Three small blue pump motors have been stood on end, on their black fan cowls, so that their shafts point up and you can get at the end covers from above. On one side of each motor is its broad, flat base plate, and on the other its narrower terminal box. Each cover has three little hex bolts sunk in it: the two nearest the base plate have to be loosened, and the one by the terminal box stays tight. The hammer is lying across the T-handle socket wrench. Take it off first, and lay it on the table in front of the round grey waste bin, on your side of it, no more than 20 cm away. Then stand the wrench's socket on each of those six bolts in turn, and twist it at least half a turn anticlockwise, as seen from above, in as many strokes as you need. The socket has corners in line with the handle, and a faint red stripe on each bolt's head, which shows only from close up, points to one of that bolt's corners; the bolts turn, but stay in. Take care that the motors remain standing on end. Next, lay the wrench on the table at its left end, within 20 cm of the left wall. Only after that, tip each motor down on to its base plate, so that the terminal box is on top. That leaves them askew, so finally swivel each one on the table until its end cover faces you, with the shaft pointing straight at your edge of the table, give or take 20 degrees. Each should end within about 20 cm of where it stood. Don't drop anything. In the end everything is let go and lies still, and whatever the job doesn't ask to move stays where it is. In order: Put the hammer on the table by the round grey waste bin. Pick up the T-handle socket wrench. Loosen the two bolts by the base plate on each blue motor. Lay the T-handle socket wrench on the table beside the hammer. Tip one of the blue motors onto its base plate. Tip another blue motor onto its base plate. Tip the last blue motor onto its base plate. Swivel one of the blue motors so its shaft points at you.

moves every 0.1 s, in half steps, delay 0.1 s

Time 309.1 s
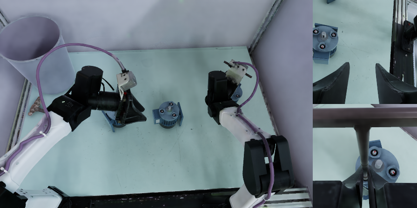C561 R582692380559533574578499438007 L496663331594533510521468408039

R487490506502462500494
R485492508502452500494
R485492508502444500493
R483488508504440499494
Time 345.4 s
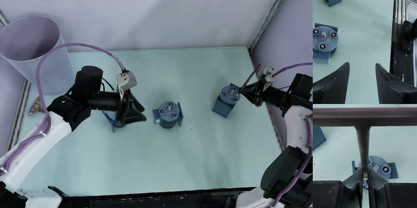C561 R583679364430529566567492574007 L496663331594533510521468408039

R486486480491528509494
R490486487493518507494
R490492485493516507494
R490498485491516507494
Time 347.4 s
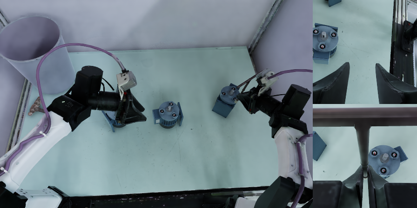C561 R581678359447533578583501556007 L496663331594533510521468408039

hold
hold
hold
hold
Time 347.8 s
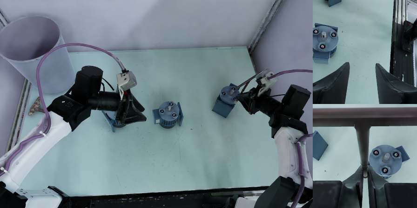C561 R580678359446533577582502557007 L496663331594533510521468408039

hold
hold
R509494507500514498494
R519490513500526498494
R528484520500538498494
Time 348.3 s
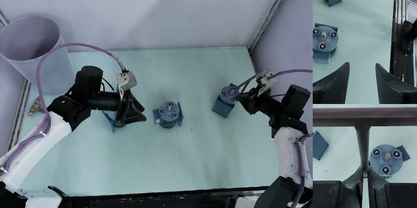C561 R580678358447534578583503555007 L496663331594533510521468408039

R537480525503546496494
R541476530505554495494
R541476530507560495494
R541480528507564495494
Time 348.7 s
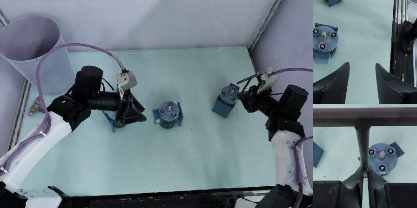C561 R582676360462536585592504540007 L496663331594533510521468408039

R543482526507566495494
R547484526509568495494
R549486527509570495494
R549486525509572495494
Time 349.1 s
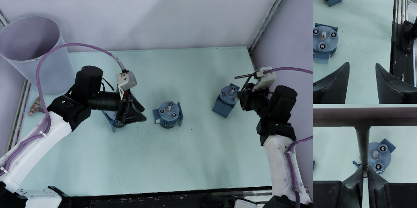C561 R582677362483538591598503517007 L496663331594533510521468408039

R551482523511572495494
R552478521513572494494
R554478519513572494494
R552478519513572494494
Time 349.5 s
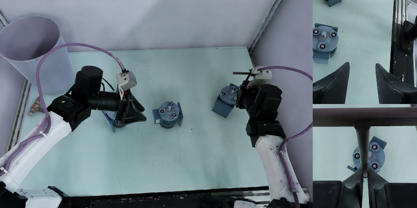C561 R583677364506539592600501493007 L496663331594533510521468408039

R552480519511572495494
R550482521511574495494
R549478523513574496494
R547468522513572494494
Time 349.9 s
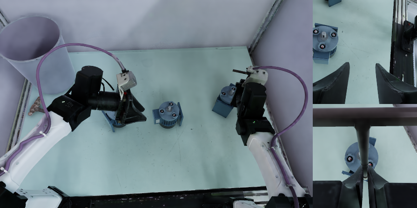C561 R585680365530540587595498468007 L496663331594533510521468408039

R548464518513572494494
R547468514513572494494
R545474508511574493494
R542482501509574493494
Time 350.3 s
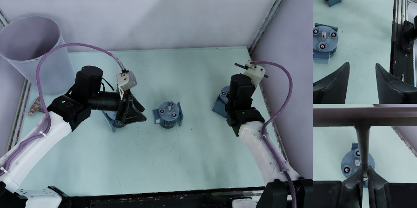C561 R586679368550538577584498446007 L496663331594533510521468408039

R541486497507574493494
R537488495507572493494
R534492490507570491494
R527490495515566494494
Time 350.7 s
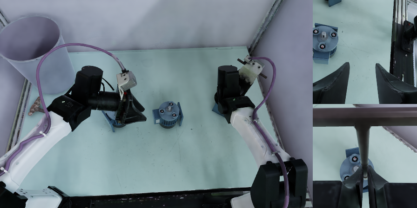C561 R588679371568539562568499426007 L496663331594533510521468408039

R522488501523562495494
R523490495527554493494
R524494487527548493494
R527504477519538490494
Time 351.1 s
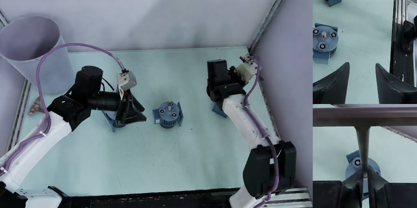C561 R587681372578538550552507415007 L496663331594533510521468408039

R527508477512532487494
R524514483502524484494
R524520483494520481494
R522522485491516479493
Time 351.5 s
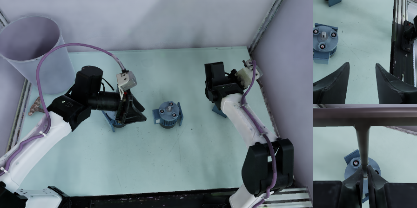C561 R588684371580538546545512411007 L496663331594533510521468408039

R522514485493514479494
R522510485493514479494
R522512485491514479494
R522518485489514478494
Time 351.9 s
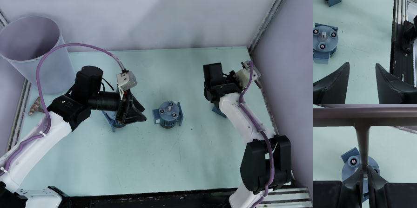C561 R588686371581538545545510411007 L496663331594533510521468408039

R522522485489512478494
R522514485491512479494
R522504485493512479494
R522500487495512479494
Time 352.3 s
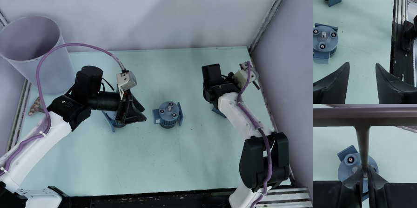C561 R588689370581539544545507411007 L496663331594533510521468408039

R522500487495512479494
R522500487495512479494
R522500487495512479494
R520498486496512481494
R518494488498510484494
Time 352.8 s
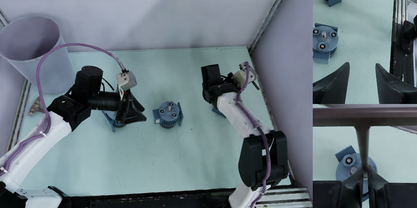C561 R589691370583537541543503410007 L496663331594533510521468408039

R516488488500508488494
R513488490501506490494
R509494493501504494494
R505496495
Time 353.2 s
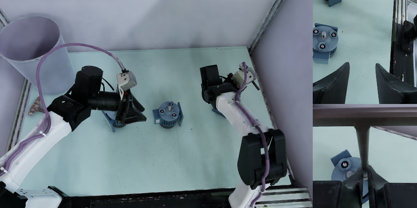C561 R590689369586532539541501409007 L496663331594533510521468408039

hold
hold
hold
hold
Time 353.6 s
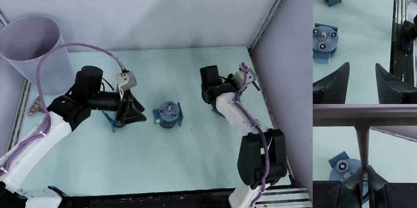C561 R591689368587532538540500408007 L496663331594533510521468408039

R500502502500500502494
R500506502
R499510504498500502494
R499514504496500501494
R499518504
R497522504494500501494
R497524506494500501494
R497524506494500501494
R497524506494500501494
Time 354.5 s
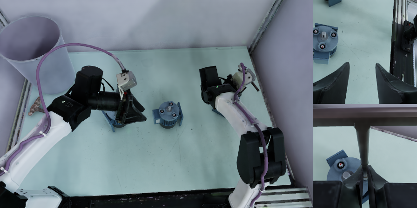C561 R591691368587532537540499408007 L496663331594533510521468408039

R497528506492498501494
R500500500500500500494
hold
hold
